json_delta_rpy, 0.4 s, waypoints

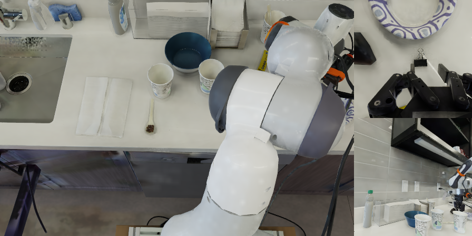R 543 -318 50, -3 -1 -100, -77 64 2, 49. Camera -38 85 954, 45 2 -89, 2 -100 -1

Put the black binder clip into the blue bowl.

{"arm": {"position": {"x": 5.8, "y": -3.4, "z": -36.6}, "rotation": {"roll": 0.2, "pitch": -1.8, "yaw": 1.4}, "grip": 0.57}}
